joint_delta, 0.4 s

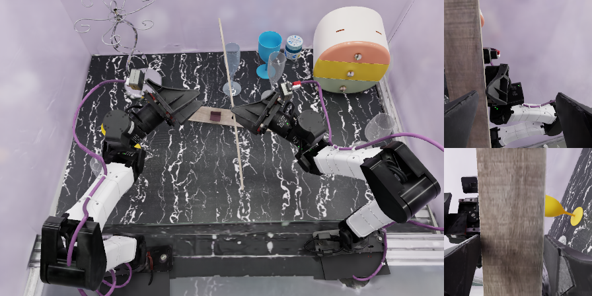R joints 30 87 33 63 -21 77, 315 -13 250, 61 78 15, 32 -7 -95, 69. L joints -13 70 40 46 41 -85, 305 94 339, 56 -80 21, -34 1 94, 89. Camera -174 47 962, 47 -1 -88, -8 -100 -3

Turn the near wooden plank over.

R499489512539521511482 L458621521604450534501
